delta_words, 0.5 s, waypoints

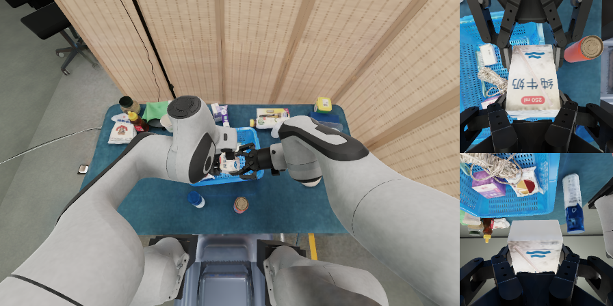R 16 638 218, -89 46 0, 0 0 -100, 59. L -38 610 218, 15 99 0, 0 0 -100, 60. Camera 871, 1 92 38, 100 -1 0

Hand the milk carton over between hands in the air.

R left 2 down 2 away 2 ccw 1 close 40 L up 2 away 2 tipaway 0 close 34
